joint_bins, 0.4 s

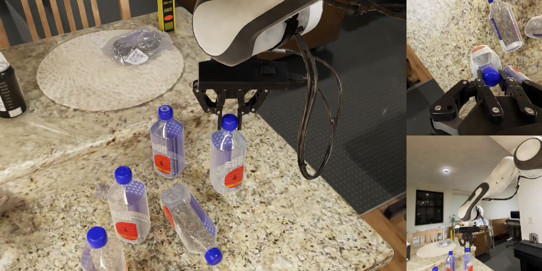R joints 17 4 -11 -130 2 134 37, 526 63 216, 0 0 -100, 51 86 0, 32. Camera 23 421 741, 64 -38 -67, -51 -86 0

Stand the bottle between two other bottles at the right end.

107 120 112 107 127 140 92 0
